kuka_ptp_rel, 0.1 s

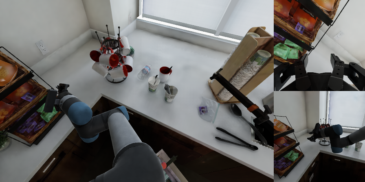R joints -185 -72 116 -200 -66 -53, 680 171 293, 87 33 -36, 49 -60 63, 50. Camera 147 4 817, 52 -30 -80, -49 -87 0

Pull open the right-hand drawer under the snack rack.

PTP_REL {A1 -0.68, A2 1.89, A3 0.43, A4 -0.43, A5 0.44, A6 -4.71}
GRIP(50.1)
